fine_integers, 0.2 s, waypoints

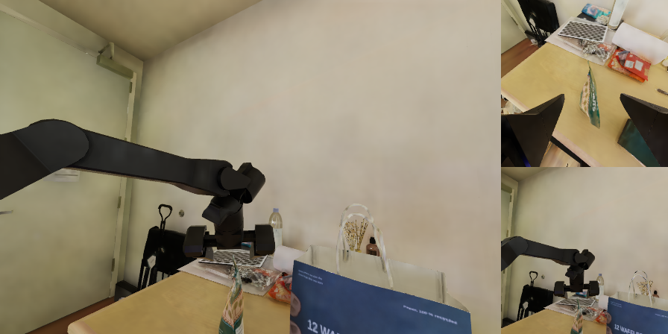R 487 -51 226, 64 25 -73, 41 -91 4, 86. Camera 72 -258 398, 92 37 9, 37 -93 3
48675,-5061,22556,-27503,-6110,-11104,8600

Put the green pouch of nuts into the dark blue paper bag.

49455,-5652,21937,-27328,-6458,-11157,8600
